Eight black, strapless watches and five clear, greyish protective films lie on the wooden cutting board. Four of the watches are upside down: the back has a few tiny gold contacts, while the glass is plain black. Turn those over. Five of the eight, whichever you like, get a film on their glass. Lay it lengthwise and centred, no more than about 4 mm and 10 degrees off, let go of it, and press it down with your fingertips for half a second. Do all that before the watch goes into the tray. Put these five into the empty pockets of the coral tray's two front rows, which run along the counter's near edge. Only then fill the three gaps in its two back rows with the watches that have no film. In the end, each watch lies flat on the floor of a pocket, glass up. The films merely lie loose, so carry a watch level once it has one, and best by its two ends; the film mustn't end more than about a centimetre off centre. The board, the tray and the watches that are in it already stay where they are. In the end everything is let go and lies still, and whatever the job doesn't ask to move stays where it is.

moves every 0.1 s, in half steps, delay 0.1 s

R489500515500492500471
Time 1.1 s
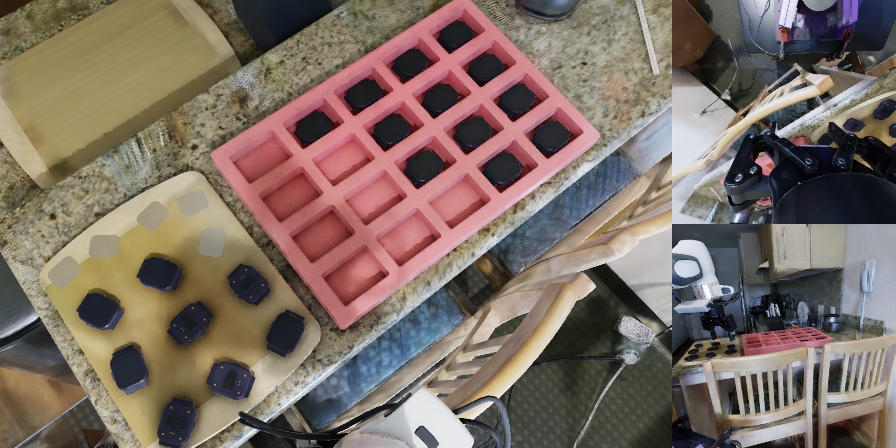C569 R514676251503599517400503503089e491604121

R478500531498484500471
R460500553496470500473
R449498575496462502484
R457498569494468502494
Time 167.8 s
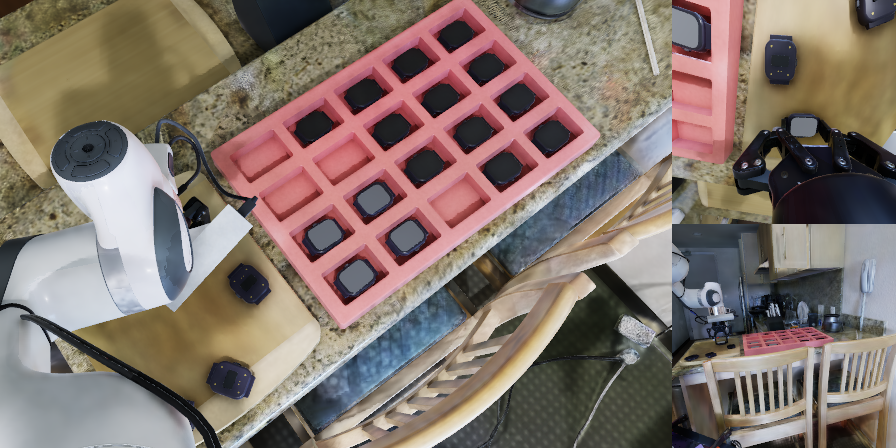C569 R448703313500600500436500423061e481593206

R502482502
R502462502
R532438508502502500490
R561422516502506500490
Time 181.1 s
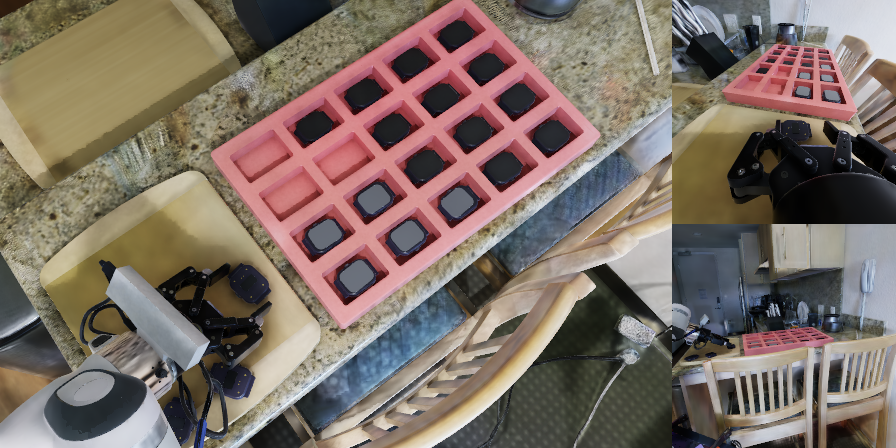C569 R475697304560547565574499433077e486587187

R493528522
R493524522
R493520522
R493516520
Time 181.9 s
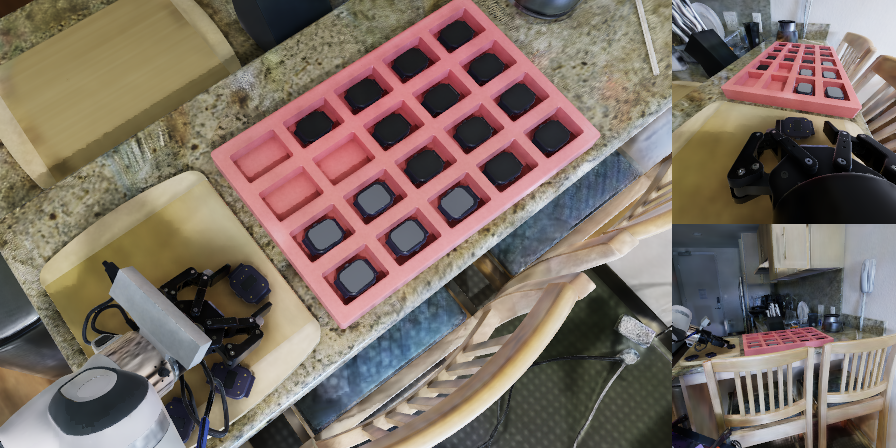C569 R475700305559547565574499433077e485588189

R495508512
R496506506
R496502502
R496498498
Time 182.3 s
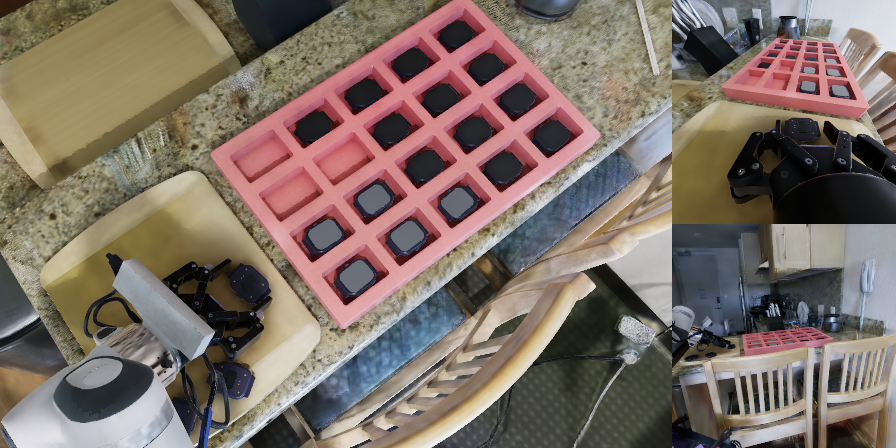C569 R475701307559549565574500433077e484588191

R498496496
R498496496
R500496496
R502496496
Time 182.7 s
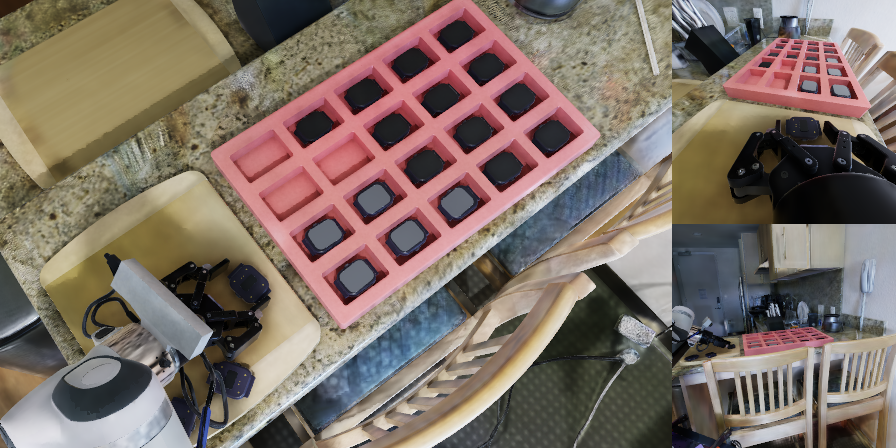C569 R474701307558549565575500433077e484588191

R502496496
R502496496
R502496496
R502496496
R502496496
R502496496
R502498496
R502500496
R502500496
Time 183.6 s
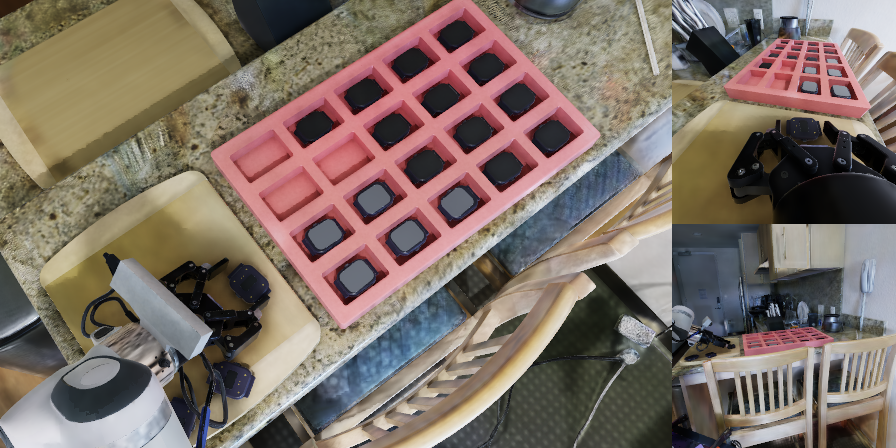C569 R474701307558549565575500434077e484588191

R502502496
R502500496500502500477
R502500496500502500477
R502500498500502500480
R502500498500502500490
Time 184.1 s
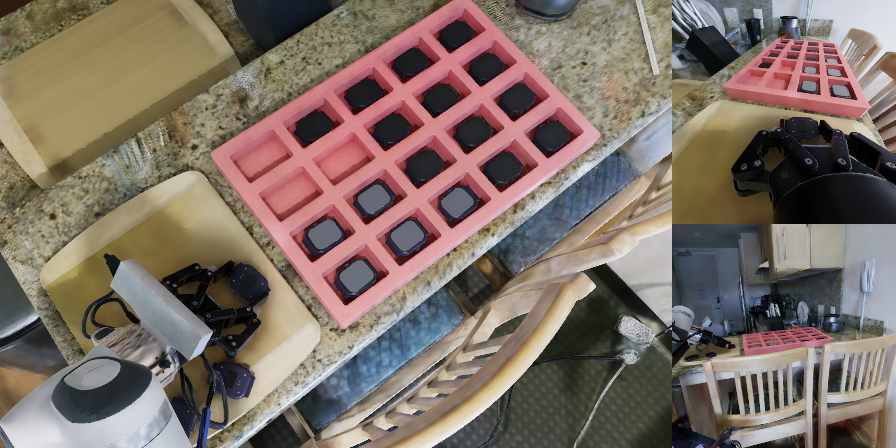C569 R474701307558549565575500434065e484588191

R502500498500502500494
R502500498500502500494
R500500498500502500494
hold
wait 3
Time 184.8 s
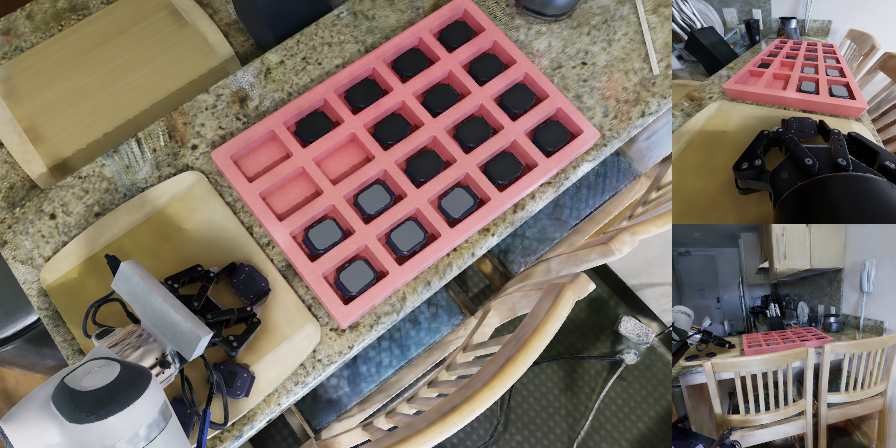C569 R475701306559548565574499433061e484588191

R498486500498502502490
R498470502496504506490
R498468502487512515490
R498468504478518523490
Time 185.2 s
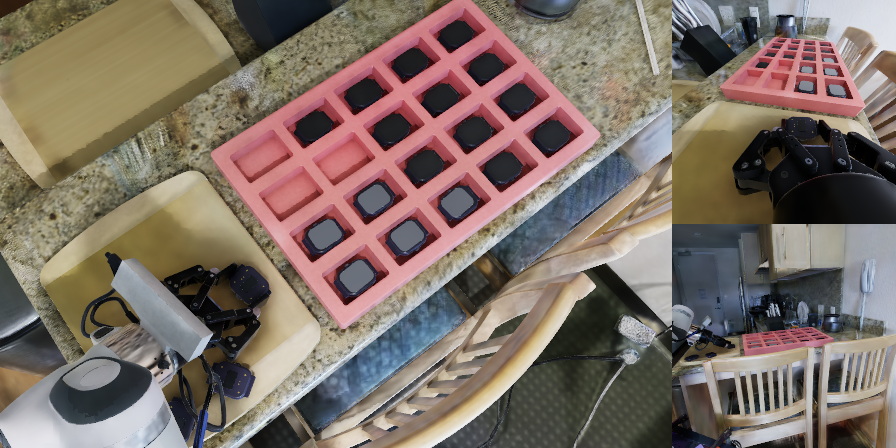C569 R475700305560551562572500431061e485588190

R495472508474522530490
R495478514472524534490
R495484516473524538490
R495488518473524540490
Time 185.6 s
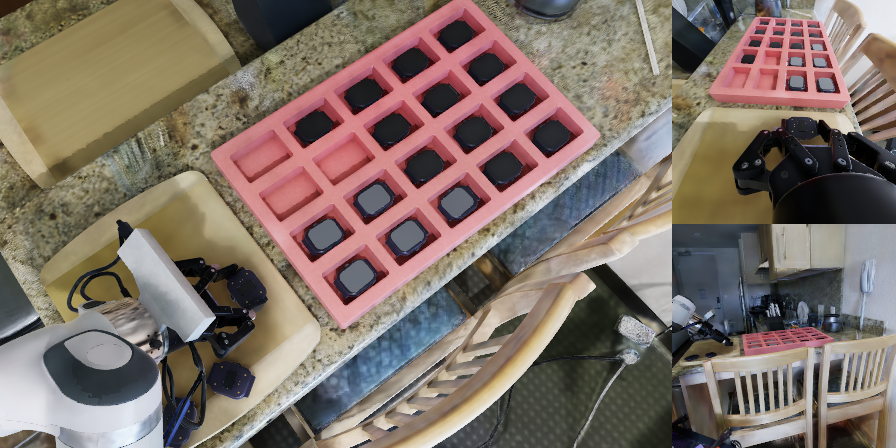C569 R475696303560564548563499423061e487587187

R495488518477524541490
R495488518479524541490
R495486518481526541490
R497486514481526541490
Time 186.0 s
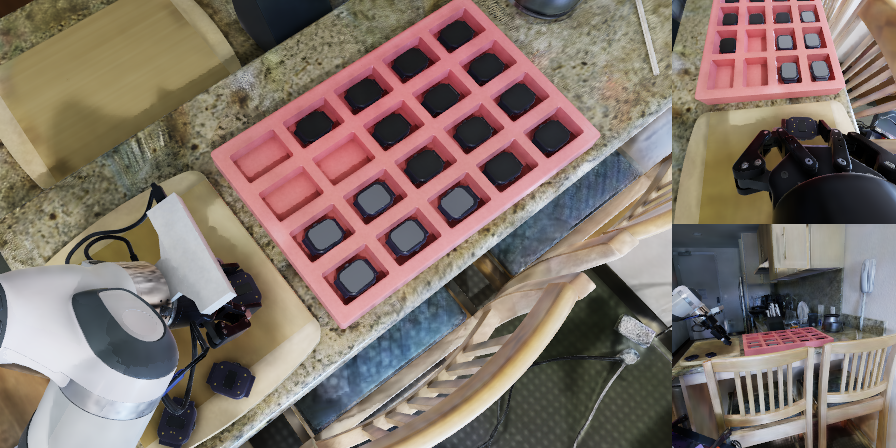C569 R474694301549583527550499413061e489587187

R499486512483528541490
R501486510483528541490
R503486508485528541490
R504486506487528541490
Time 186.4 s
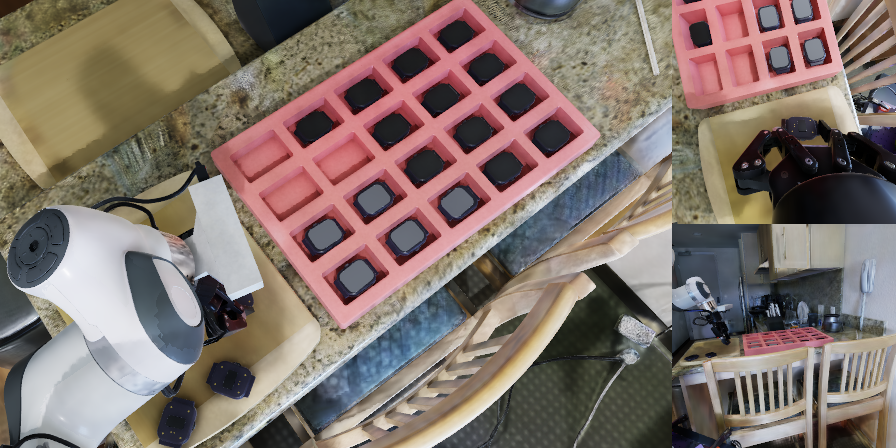C569 R472693300533593513538500407061e490587187

R504488504489528541490
R504490502491528541490
R506490502493528542490
R508492503495530542490
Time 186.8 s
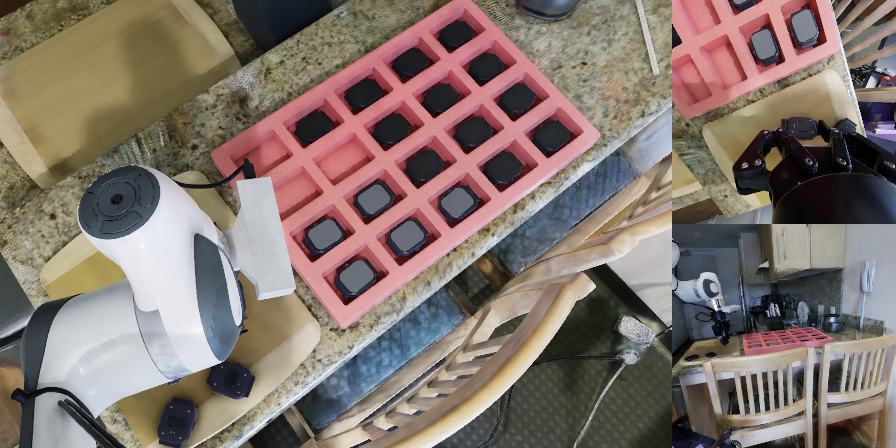C569 R471693298509600501521499402061e492587187

R508494501497530542490
R508496497497530544490
R511500493499530544490
R513502493503530544490
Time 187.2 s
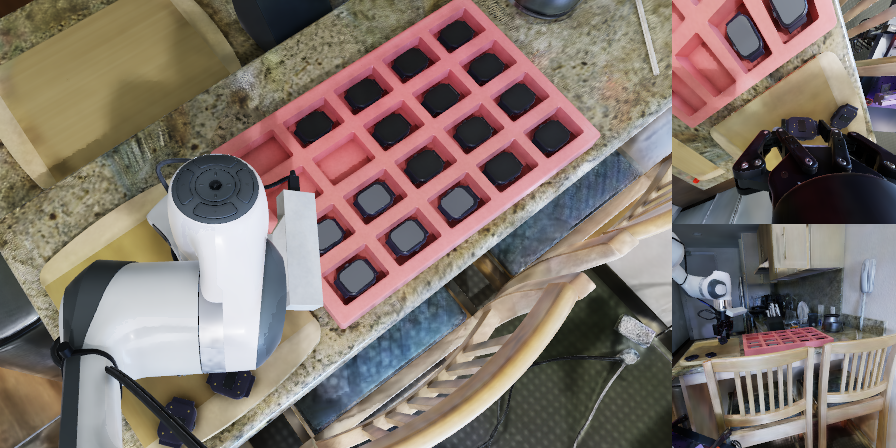C569 R469692297485599498505498400061e494586186

R512506495507530543490
R514508499509532543490
R514510499511532541490
R518512501513532541490
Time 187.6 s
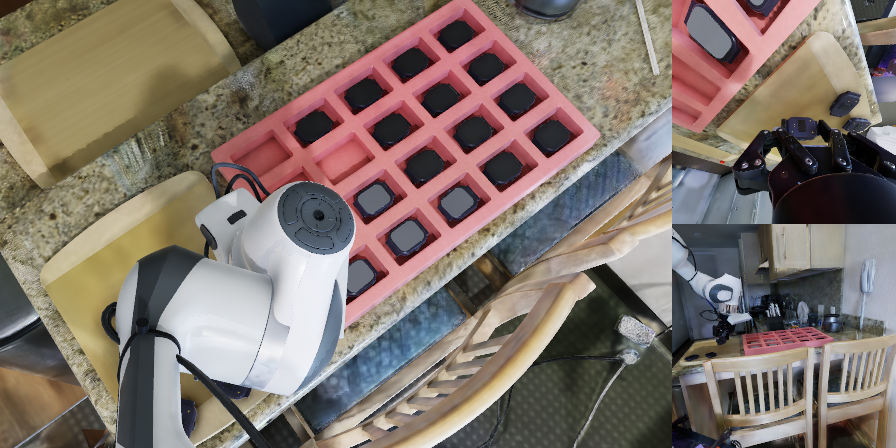C569 R468692295461592501491497401061e497586183

R520514503515532539490
R520514503517534539490
R522516503518534537490
R522516503518534537490
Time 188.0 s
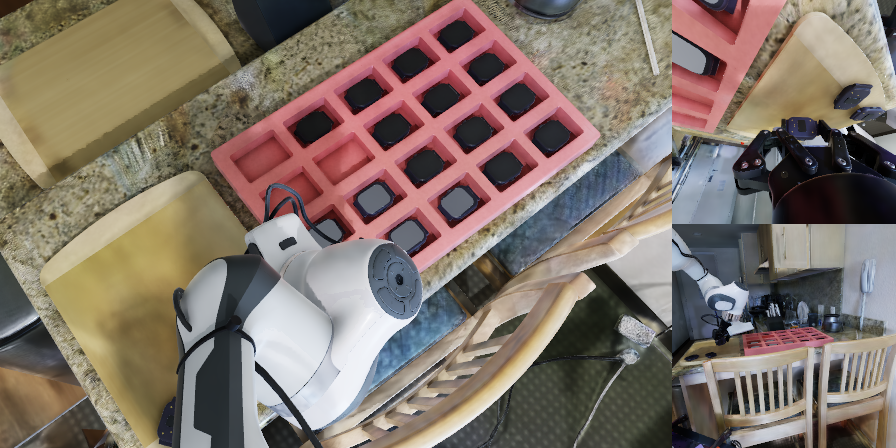C569 R467694294441580513476497403061e500586180

R522516503520534535490
R522518505522534534490
R524522506517526521490
R524524504511518511490
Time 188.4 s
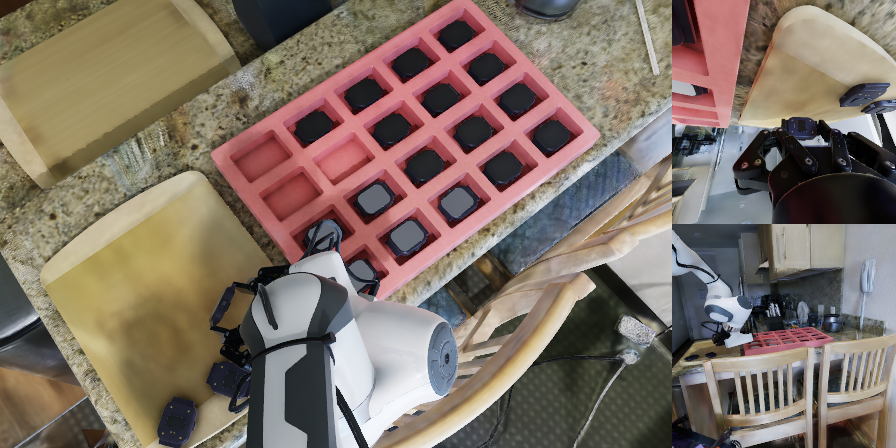C569 R467695294428563529461497408061e502586179

R522524505508512503490
R522524507506508498490
R521522509504506494490
R523520510502504494490
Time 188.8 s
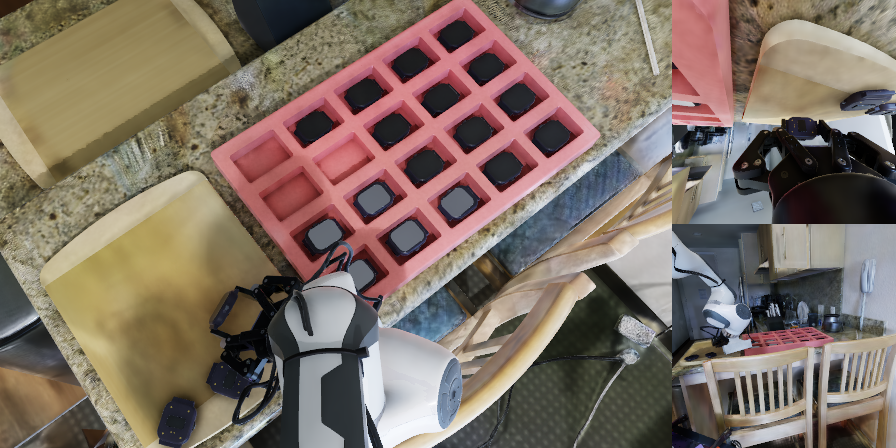C569 R466697294425557535456498410061e502586179

R523518510503504492490
R525518510501504492490
R525518510501504492490
R525518510501504492490
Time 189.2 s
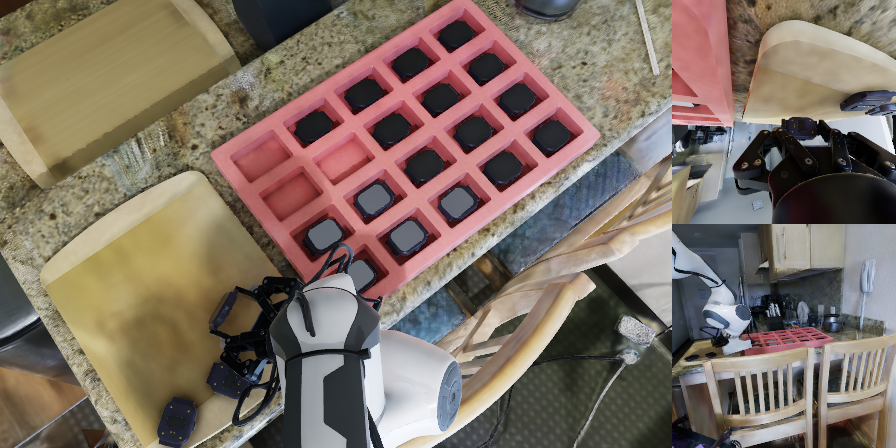C569 R467697294426557535456498410061e502586179

R521516509501502492490
R514512507
R508506505
R504502504
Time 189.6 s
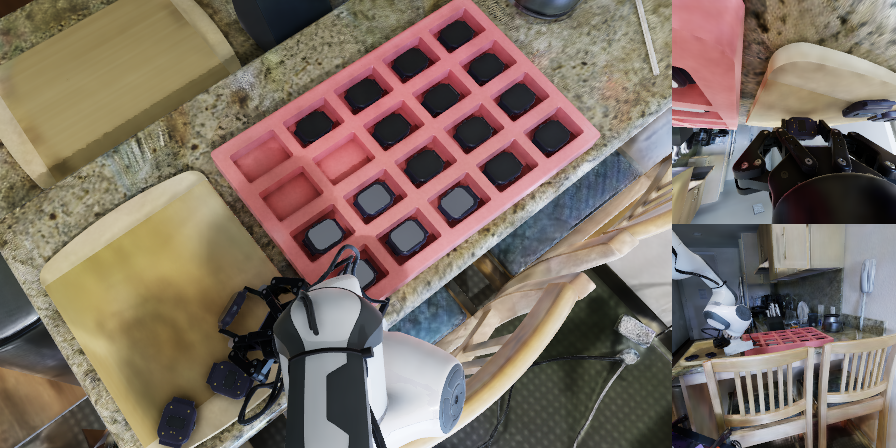C569 R469699294428559537455500411061e502586180

R502498504
R500498504
R500498504
hold
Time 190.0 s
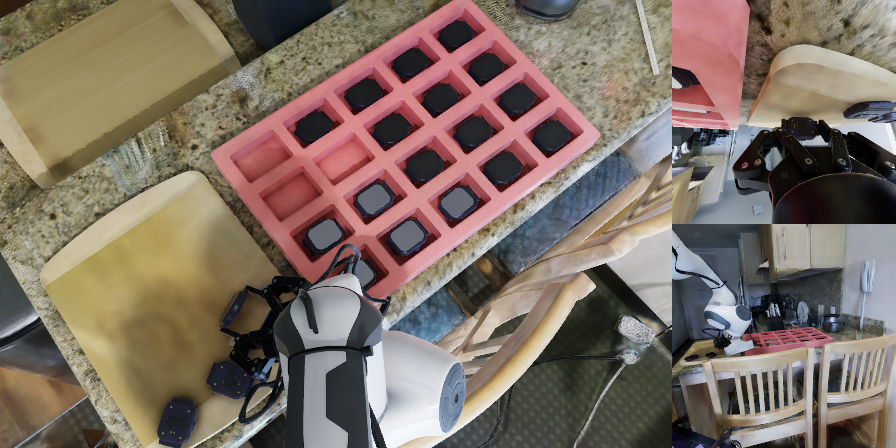C569 R469699295428559537455500411061e502586180

hold
hold
hold
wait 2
R500498498500500500515
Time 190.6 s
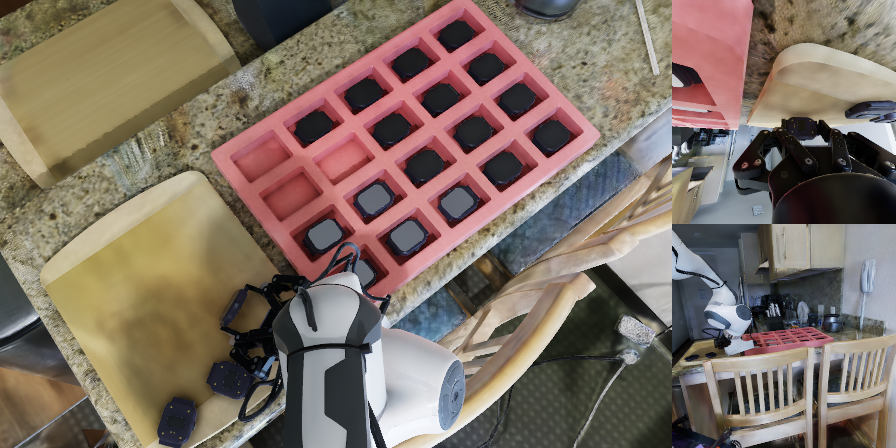C569 R470699295428559537455500411061e502586180

R500496498500500502515
R500482498500500500515
R500466498498500500506
R500462498491502487500
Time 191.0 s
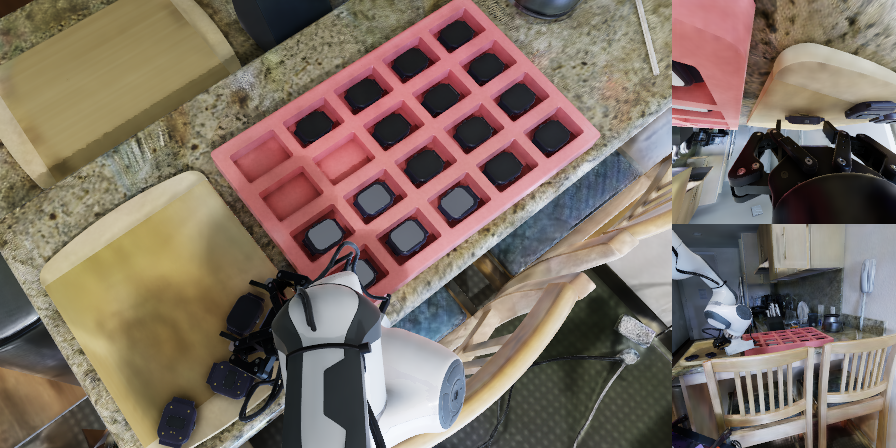C569 R470699295428560536455501411076e502586180

R500462496486502475500
R498464494482504465500
R496466494481504459500
R503470492481504459500
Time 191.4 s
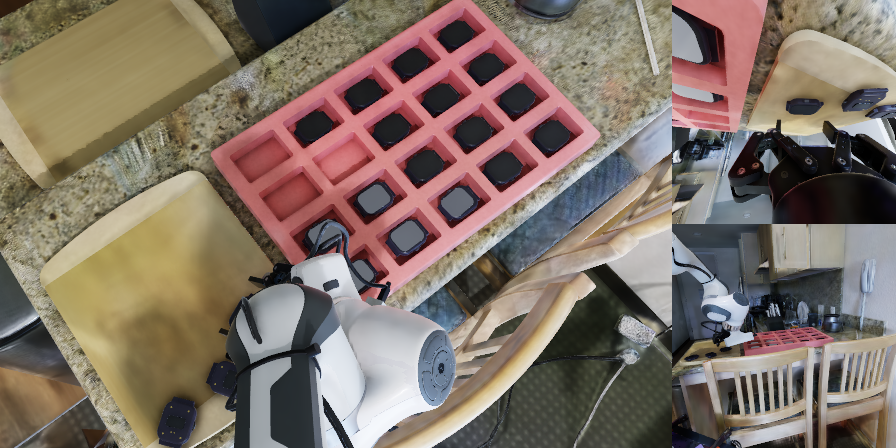C569 R470695295437572530457500410075e502586176

R509476491479506458500
R517486489479506458500
R519496489479506456500
R517506489479506456500
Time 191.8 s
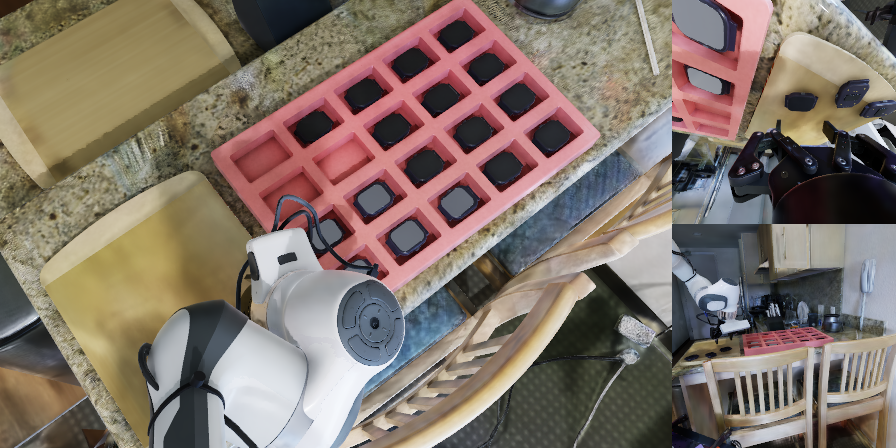C569 R471692295456587522457501410075e500586173

R513514489477504458500
R511518491475504458500
R510522495473504456500
R508524499473506456500
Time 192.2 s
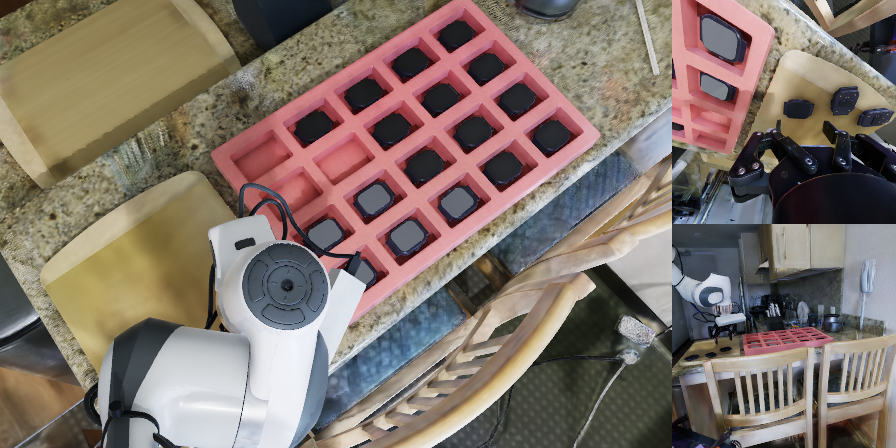C569 R472694293478597513457502410075e497585174

R508524501473506456500
R506518502480506469500
R506510504487506483500
R508504503493504491500
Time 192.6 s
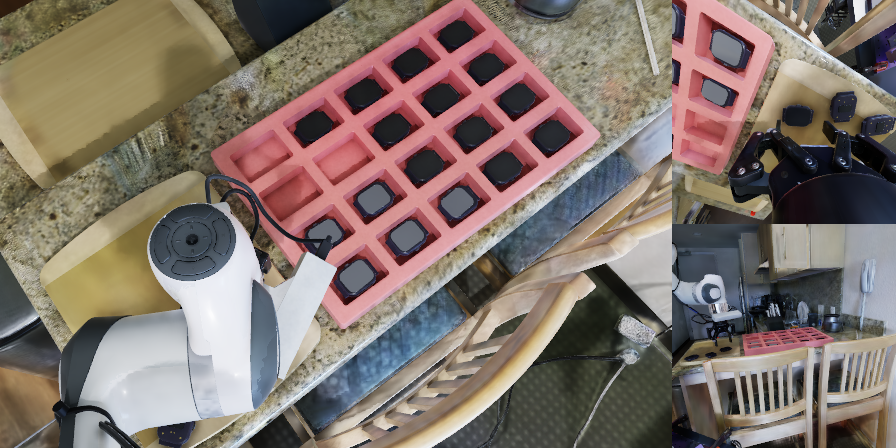C569 R472697293498600503457502410075e493586181

R510500499494504496500
R508498495494504498500
R505498492496504498500
R502498494
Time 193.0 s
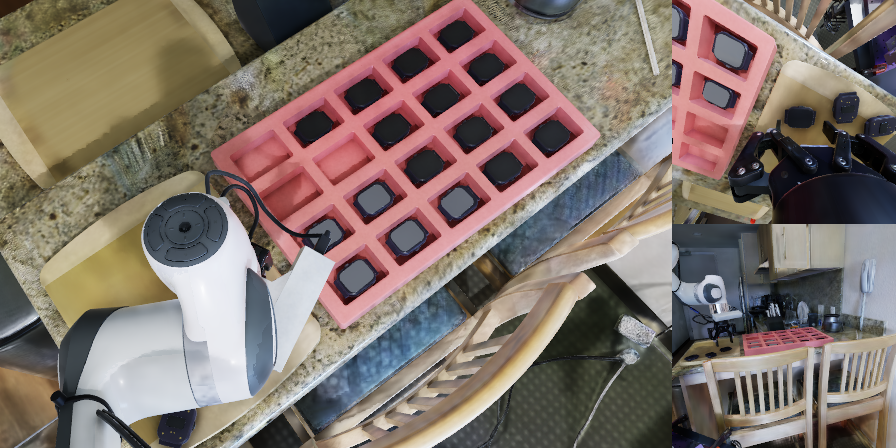C569 R473697293500600501456501410075e493586183

hold
hold
hold
hold
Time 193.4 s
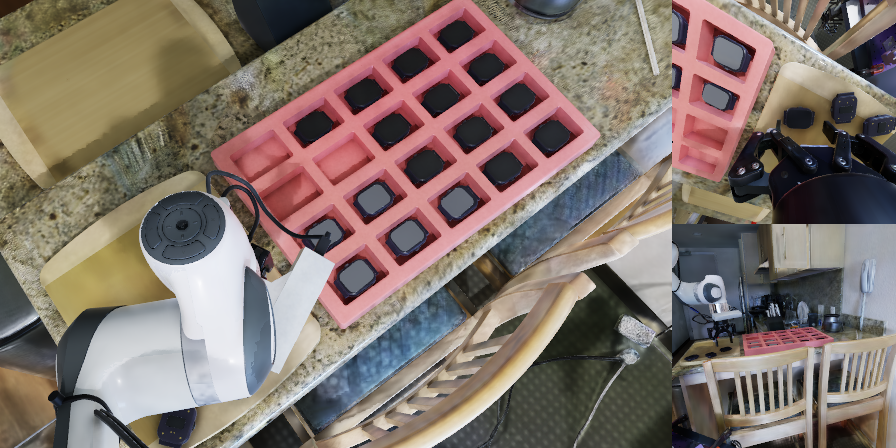C569 R473697293500600500455500411075e492586183

hold
R502510500
R504518500500502500500
R506524500
R506528502
R504522502
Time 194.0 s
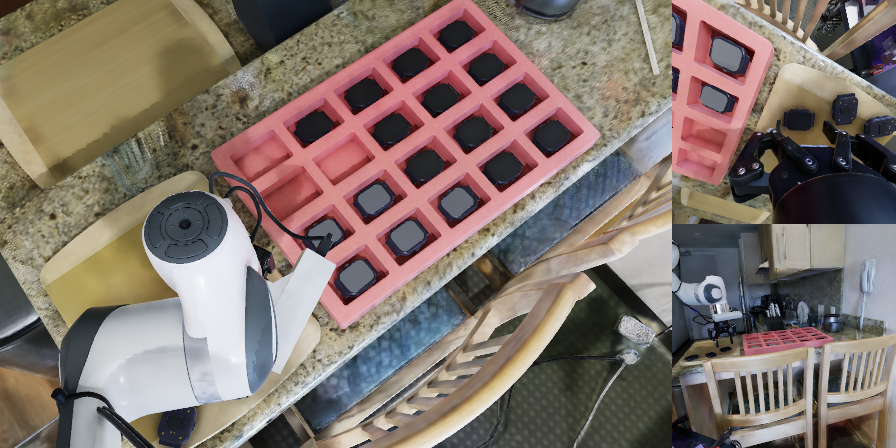C569 R474698292501600499454499411075e492586183

R502522504
R500522506
R500524506
R500524504
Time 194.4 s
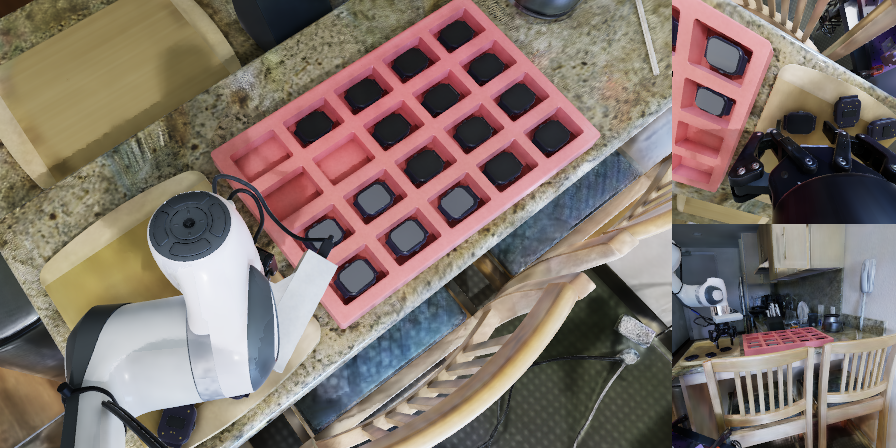C569 R474700292501600498454499411075e492586185

R500520502
R500516502
R500512502
R500510502
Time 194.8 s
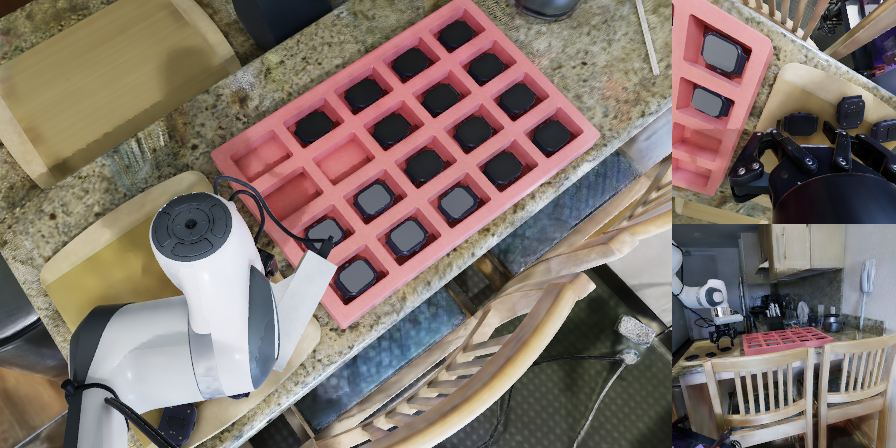C569 R474702293501600498454498411075e492586186

R500508502
R500508502
R500508500
R500506498
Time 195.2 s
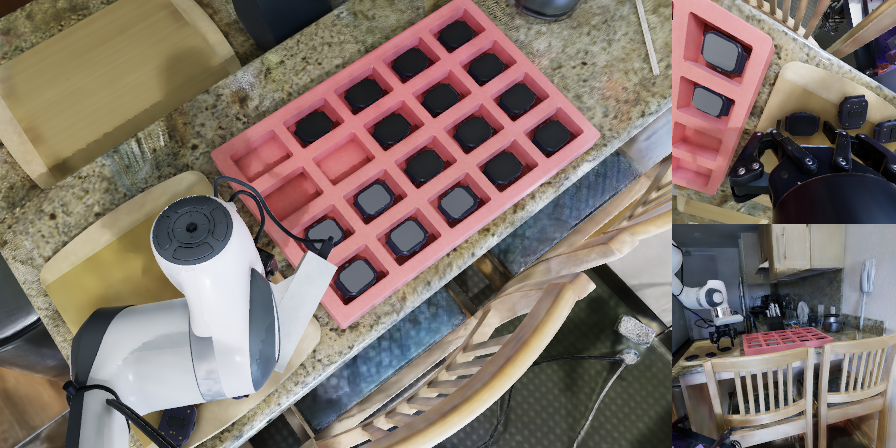C569 R474703293501600499454500411075e492586186

hold
hold
R500496498
R500494498
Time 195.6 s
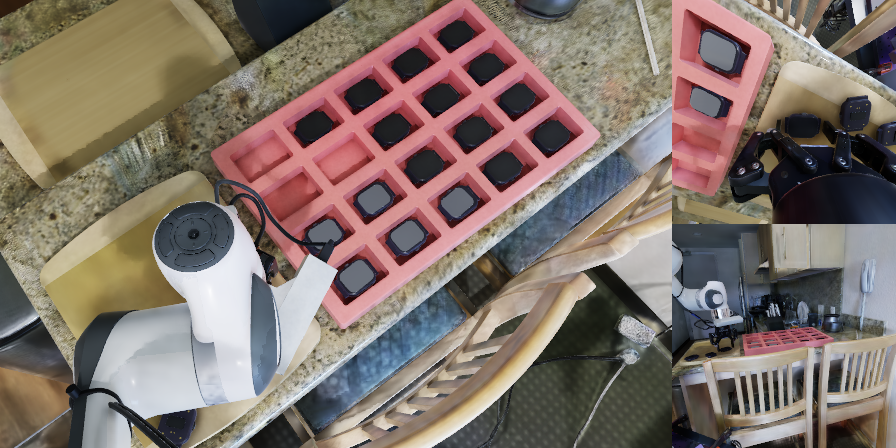C569 R474704293501600500454500411075e492586186

R500494498
R500496498
hold
hold
hold
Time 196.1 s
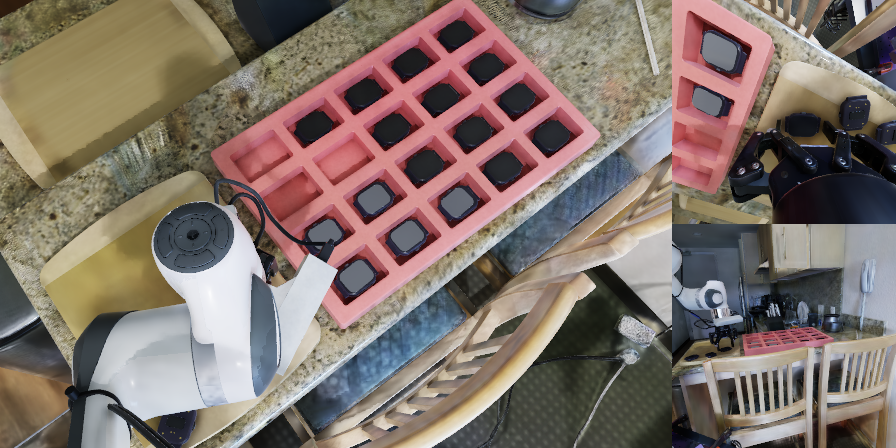C569 R474703293501600500454501411075e492586186

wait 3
R500500498498502502479
R500500498498502502479
R500500498498500502482
R498500498498500502492
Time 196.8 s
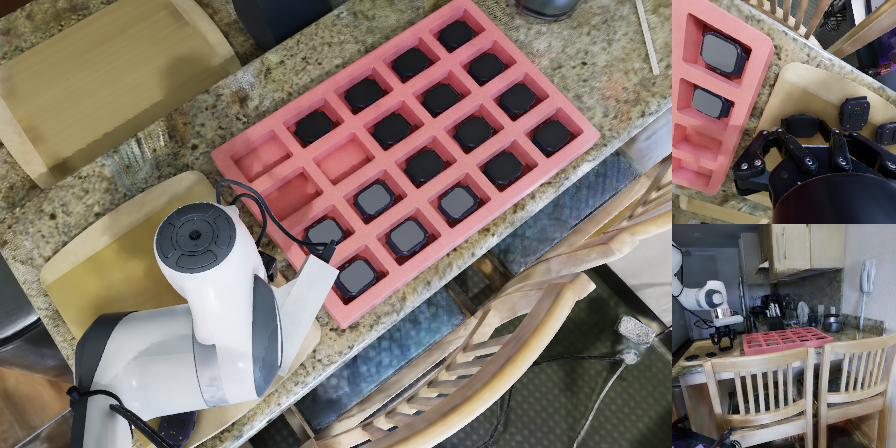C569 R475703293501600500454501411062e492586186

R496500498498500500494
R496500498498500500494
R496500498498500500494
R496500498
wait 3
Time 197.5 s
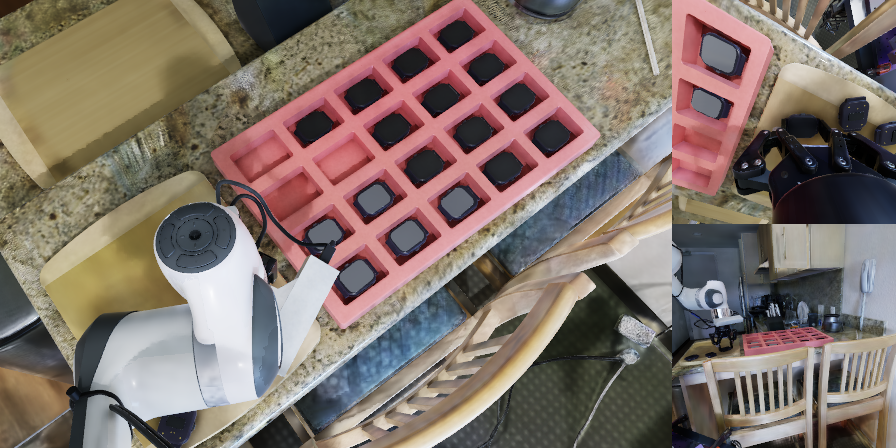C569 R475703293501600500454500411061e492586185

R498482502
R498464504
R506442526502510502490
R513424549504518502490
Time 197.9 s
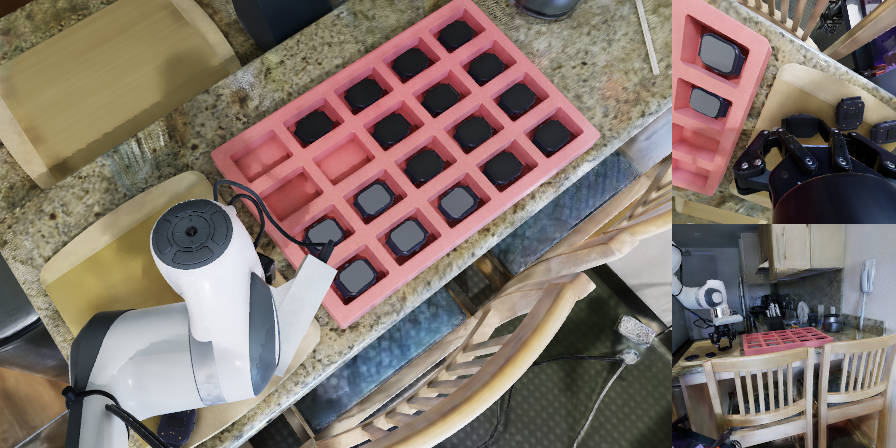C569 R474702292501600498454499411061e492586185

R521436576504524502490
R526454592502526500490
R529476600500526500490
R531496610498526500490
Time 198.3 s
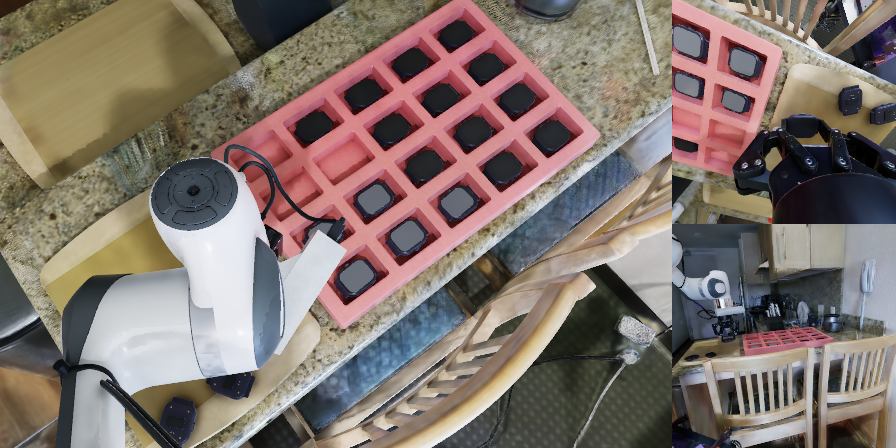C569 R477691300500600500445500417061e492587187

R530508616498526500490
R530510616498526500490
R528510618500526502490
R528508618500528502490
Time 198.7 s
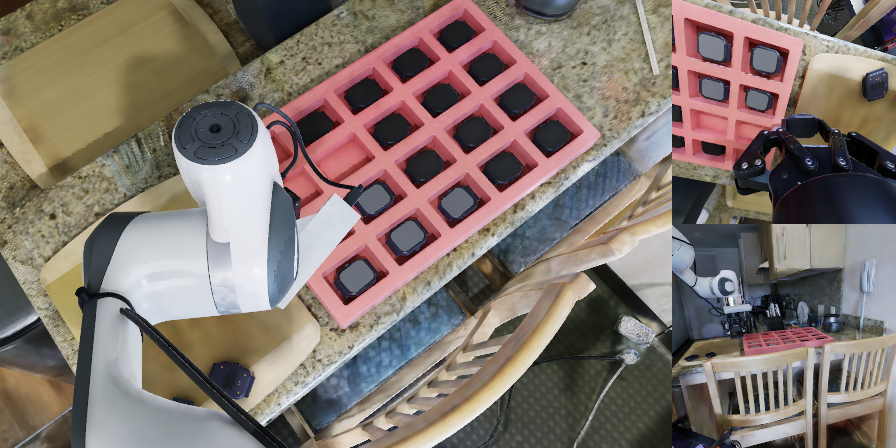C569 R481691313501600500435501424061e491589198

R528506616500528502490
R528508614500526502490
R527510606500524502490
R524512596500520502490
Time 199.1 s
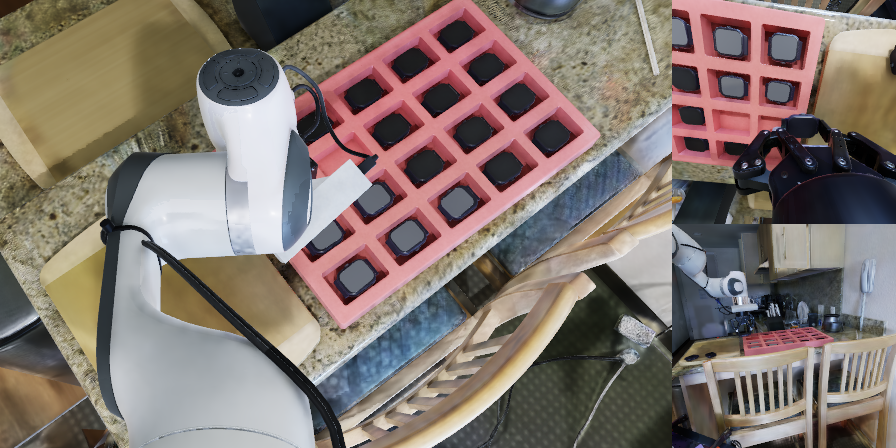C569 R484691325501600500427500431061e490593208

R519512577500516500490
R516520561500512500490
R511524549500510502490
R511528539500510502490
